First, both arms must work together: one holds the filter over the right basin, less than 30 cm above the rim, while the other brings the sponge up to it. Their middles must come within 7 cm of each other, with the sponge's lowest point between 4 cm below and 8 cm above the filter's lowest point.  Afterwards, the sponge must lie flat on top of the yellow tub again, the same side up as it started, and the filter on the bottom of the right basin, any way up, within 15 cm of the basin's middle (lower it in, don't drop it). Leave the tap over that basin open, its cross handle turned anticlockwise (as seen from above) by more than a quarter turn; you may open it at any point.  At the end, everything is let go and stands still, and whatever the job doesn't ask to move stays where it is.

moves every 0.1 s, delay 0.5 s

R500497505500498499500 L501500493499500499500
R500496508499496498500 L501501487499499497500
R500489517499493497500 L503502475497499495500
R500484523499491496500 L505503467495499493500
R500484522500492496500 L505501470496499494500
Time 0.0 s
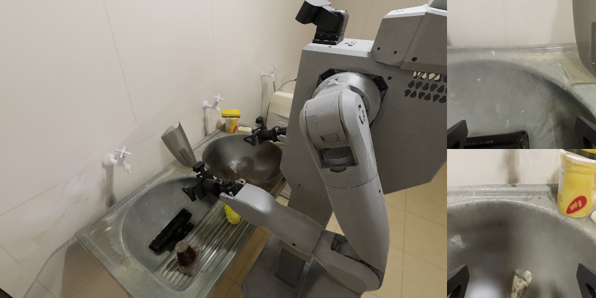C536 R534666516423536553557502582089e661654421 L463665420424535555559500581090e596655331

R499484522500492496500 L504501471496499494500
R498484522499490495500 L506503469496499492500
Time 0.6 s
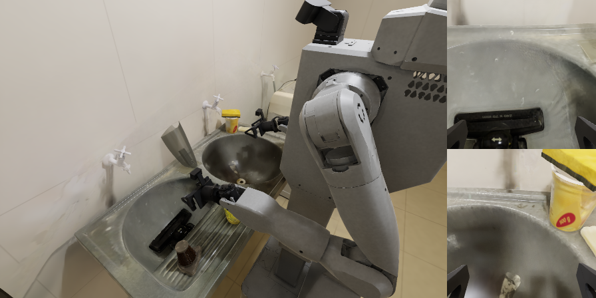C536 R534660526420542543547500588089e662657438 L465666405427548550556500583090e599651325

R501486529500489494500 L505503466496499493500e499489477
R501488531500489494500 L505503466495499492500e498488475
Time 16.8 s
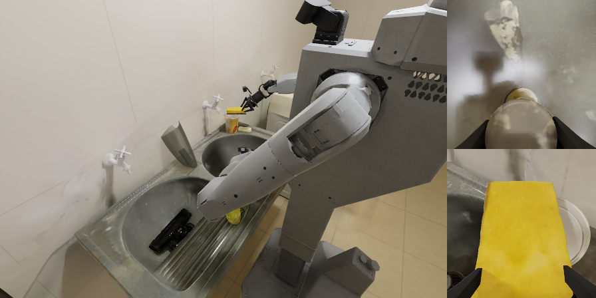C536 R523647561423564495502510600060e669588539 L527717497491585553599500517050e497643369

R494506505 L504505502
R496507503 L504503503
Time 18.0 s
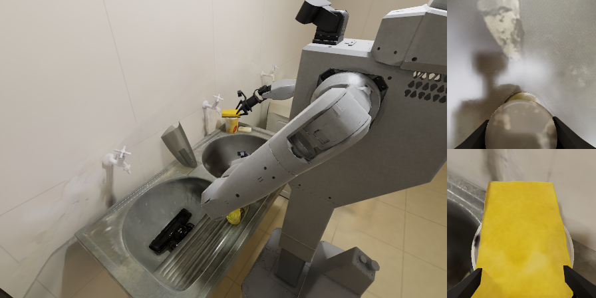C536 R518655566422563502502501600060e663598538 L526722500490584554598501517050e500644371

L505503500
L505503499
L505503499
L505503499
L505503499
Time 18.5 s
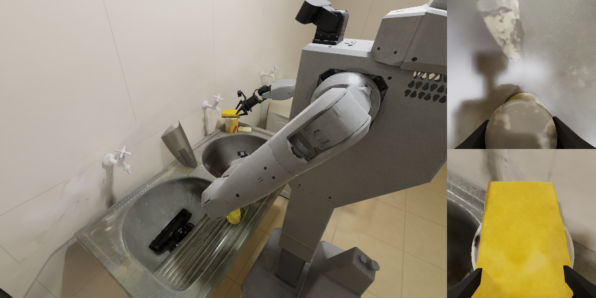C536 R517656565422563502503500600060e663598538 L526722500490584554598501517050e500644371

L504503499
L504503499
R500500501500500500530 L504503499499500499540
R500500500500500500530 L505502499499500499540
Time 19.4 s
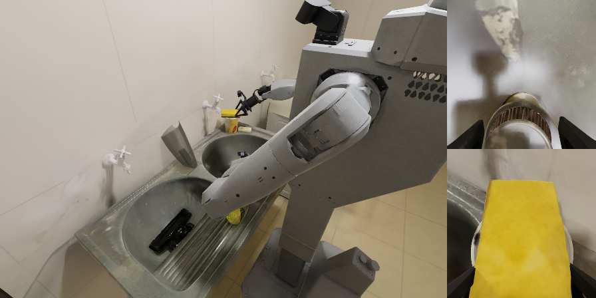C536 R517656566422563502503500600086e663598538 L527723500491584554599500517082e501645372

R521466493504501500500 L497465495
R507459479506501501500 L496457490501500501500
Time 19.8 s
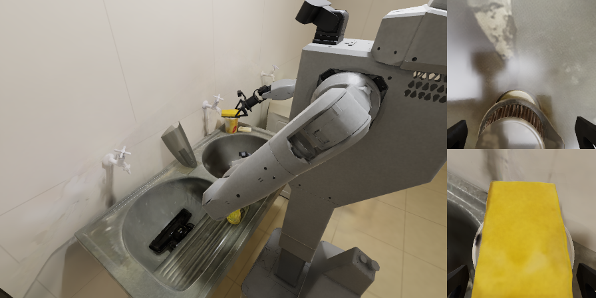C536 R518654564422563501502500600089e664596538 L529721500492584554599499516090e501645371

R476460456508500503500 L494456478507500502500
R474458458509501504500 L493458475507499502500
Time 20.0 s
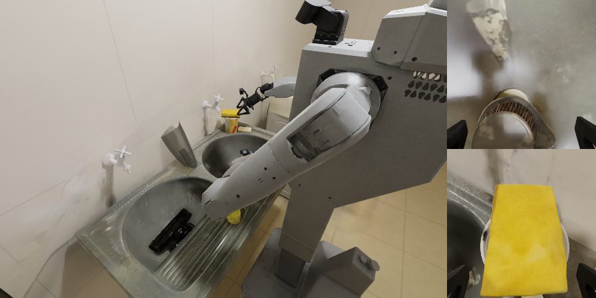C536 R522647563422562504503498600089e668590539 L530715499492584553599499516090e500644370

R474456458509501504500e478529500 L493458475508499502500
R474457458508501503500e472532500 L494460477508499502500
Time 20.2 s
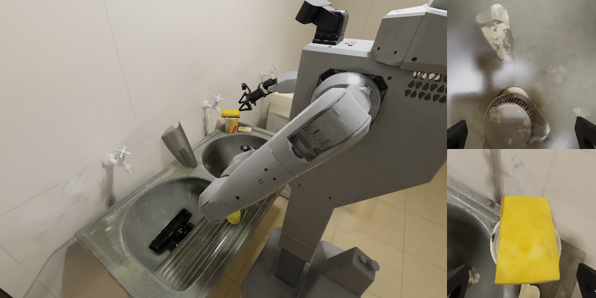C536 R521639560422561511507490599089e670586539 L530705497492583555599499516090e497643366

R475461458508501503500 L495465478507500502500e498495467
R481472467506500502500 L496476483505500501500e501498475
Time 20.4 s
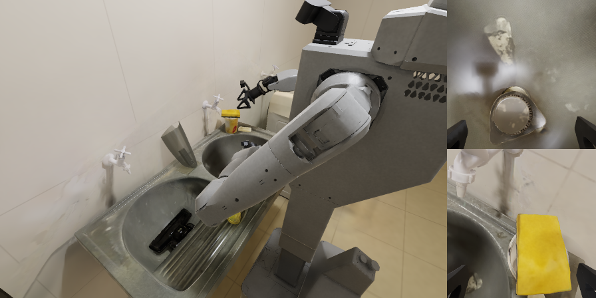C536 R517632552421560516508485599089e668587540 L530696493492580559599499516090e495641361

R485477477504499503500 L499487487
R493490491e491499503 L502497492
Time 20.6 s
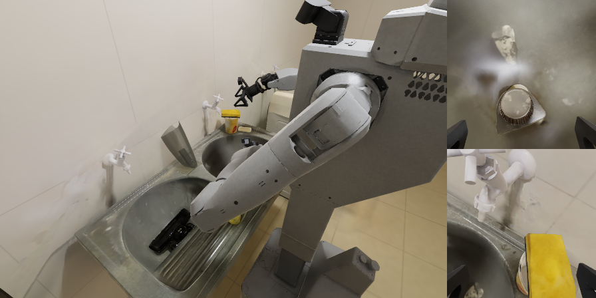C536 R513623545420556521510478597089e664592540 L529687489490577564599499516090e492639355

R498497497e498494504 L499498497
R501497501
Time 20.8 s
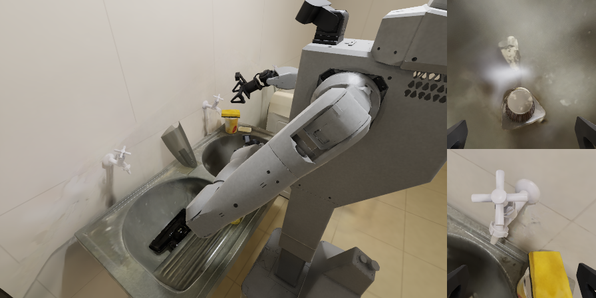C536 R508616537420554527513471595089e658598540 L528679486489572568599500516090e491638349

R501495504
hold
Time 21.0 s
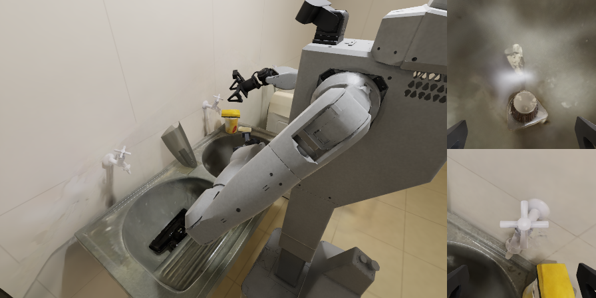C536 R505610532419551527513469594089e654601540 L527676483488571569599500516090e491637346

hold
hold
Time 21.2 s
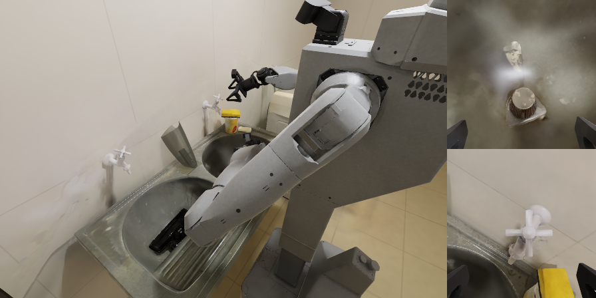C536 R504611530419552527512469595089e653601540 L528676482489571569599500516090e491637345

hold
hold
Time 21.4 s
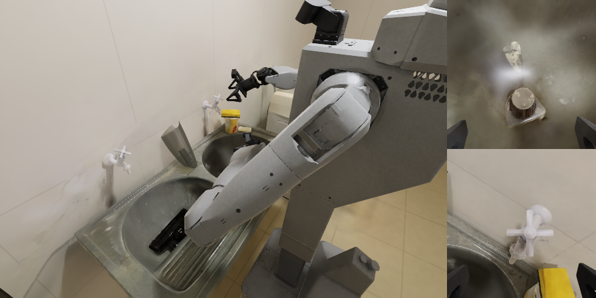C536 R505610531419551527512469594089e653601541 L528676482489571569599500516090e491637345

hold
hold
hold
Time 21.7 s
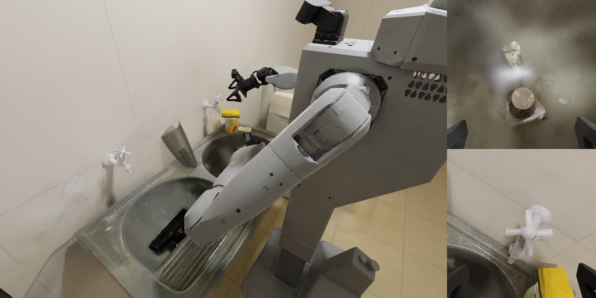C536 R505610531419551528512469594089e653601541 L528676482489571569599500516090e491637345

R495503502
R491506505499501500500
R482510510
R477515508499501500500e480506503
R482511505e484500504
R484504506
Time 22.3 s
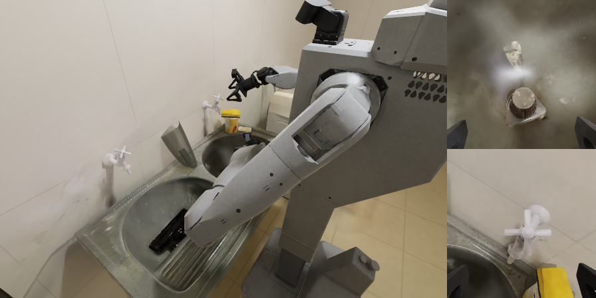C536 R505610532419551528513468594089e652601541 L528676482489571569599500516090e491637345

R484500509
R486505505
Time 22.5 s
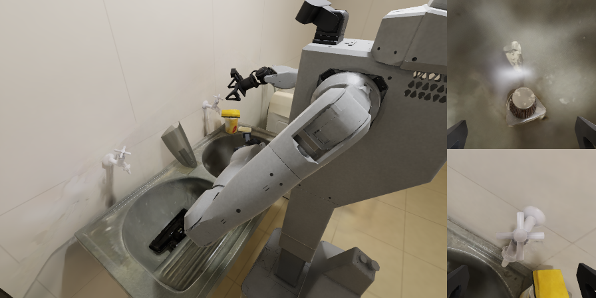C536 R502611535419551529514468594089e650602541 L528676482489571569599500516090e491637345

R489509498e491498503
R491507498e493494504
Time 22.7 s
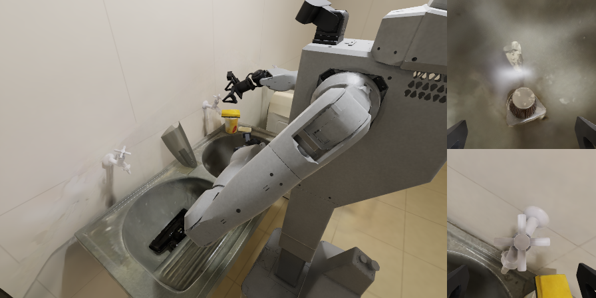C536 R498616535420553528513470594089e647603541 L528676482489571569599500516090e491637345

R492502502
R492497506
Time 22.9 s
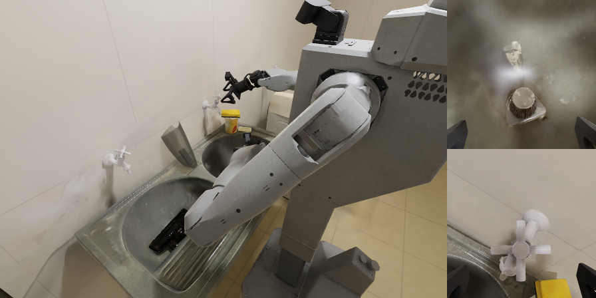C536 R495614539419550531516468593089e645603542 L527676482489571569599500516090e491637345

R494501501
R494503498
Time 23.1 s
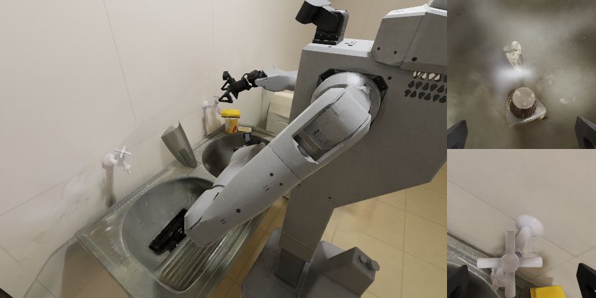C536 R493617538419551530515469594089e643603542 L527676482489571569599500516090e491637345

R494505498e495494504
R496505498499499500462e497493504
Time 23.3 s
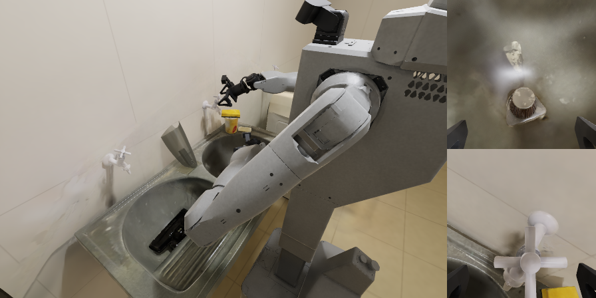C536 R492618538419551529514469594089e642603542 L527676482489571569599500516090e491637345

R498498500499500501462
R499494504501501501476
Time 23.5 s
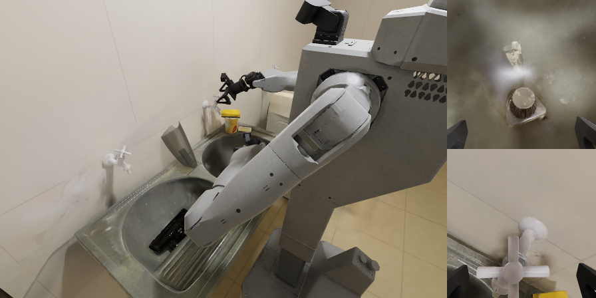C536 R491617540419551530515468594089e641603543 L527676482489571569599500516090e491637345

R500501501500500500493
R500501501500500500492
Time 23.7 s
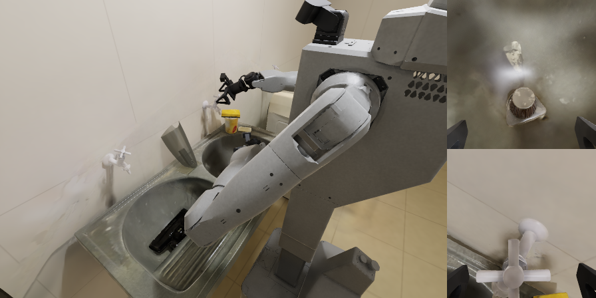C536 R490619539419551529514469594089e640602543 L527676482489571569599500516090e491637345

R500501500500500500492
R500501500501497499490
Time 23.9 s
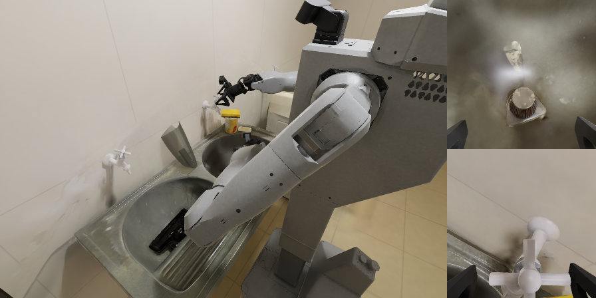C536 R489619538419551528514470594059e639602543 L527676482489571569599500516090e491637345

R500501499502494498490
R500499500505490496490
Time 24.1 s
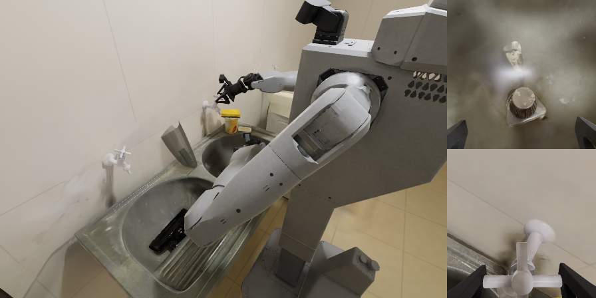C536 R489619538419551528514470594059e640601543 L527676482489571569599500516090e491637345

R500499500506486494490
R500499501507484493490
R500499501507484494490
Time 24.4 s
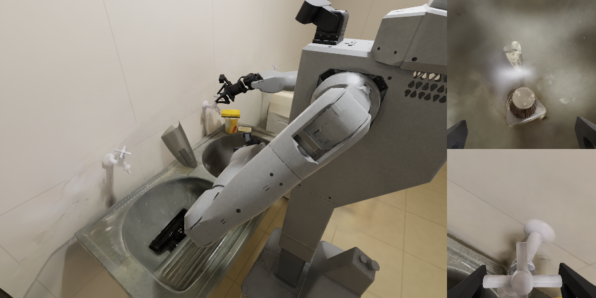C536 R489619538419551528513469594059e640601544 L527676482489571569599500516090e491637345

R500498501507484494490
R500499501508484494490e498480507
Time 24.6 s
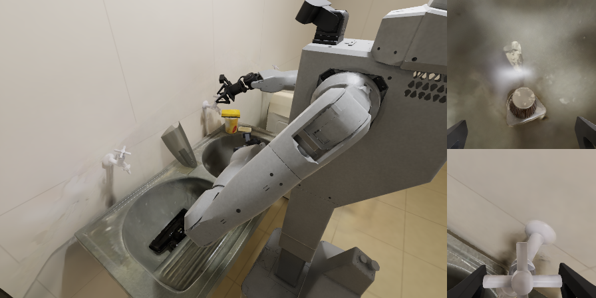C536 R489619538418552524506467594059e640599544 L527676482489571569599500516090e491637345

R500499501508484494490e496481506
R499498501508483494490
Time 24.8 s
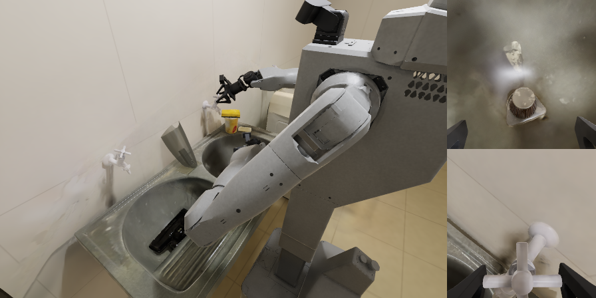C536 R489619538418555516493462592059e641595546 L527676482489571569599500516090e491637345

R499497502508484494490
R499497501508484494490
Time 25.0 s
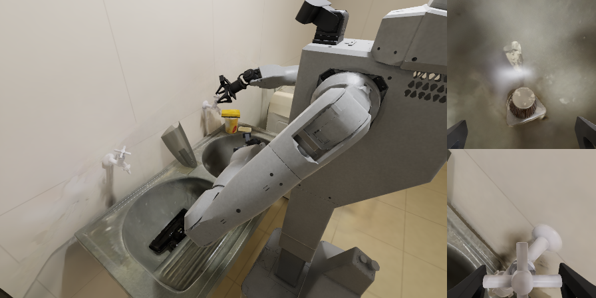C536 R489619538419558510480458589059e641592547 L527676482489571569599500516090e491637345

R499498501508484494490
R499499501508484494490
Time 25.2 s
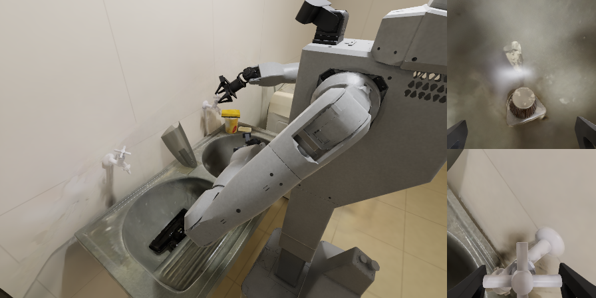C536 R490619538421561503468455583059e640588548 L527676482489571569599500516090e491637345

R500499501508484494490
R500499501508484494490
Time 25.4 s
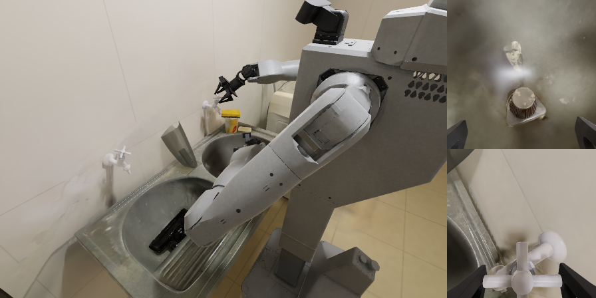C536 R490619537424565497456452576059e639585549 L527676482489571569599500516090e491637345

R499499501508484494490
R499499501508483494490
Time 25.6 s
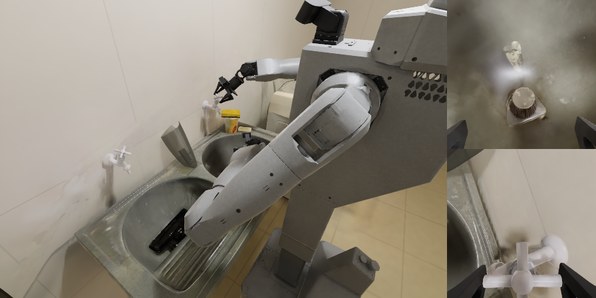C536 R490620537428569491445451568059e637584550 L527676482489571569599500516090e491637345

R500500501509483494490
R500500501509483494490
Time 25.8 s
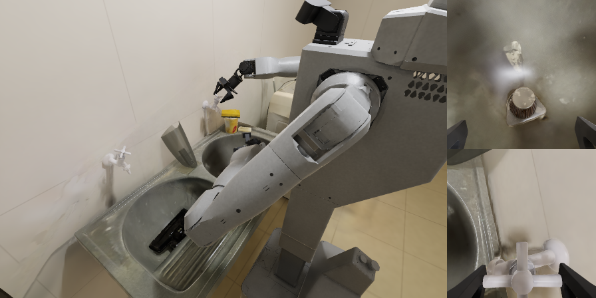C536 R490620537432572487436451559059e635582550 L527676482489571569599500516090e491637345

R500500501509483494490
R500500501509483494490e482501500
